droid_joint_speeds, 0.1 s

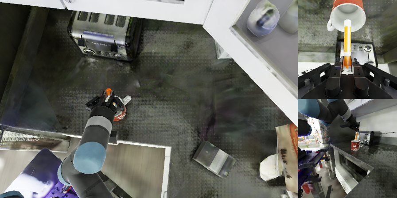R joints -195 -79 141 -191 -52 143, 527 151 198, 64 46 -61, -59 81 -1, 15. Camera 444 -97 930, 21 16 -96, 60 -80 0

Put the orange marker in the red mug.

[-0.03, 0.16, 0.07, -0.21, 0.02, -0.03, 1.00]
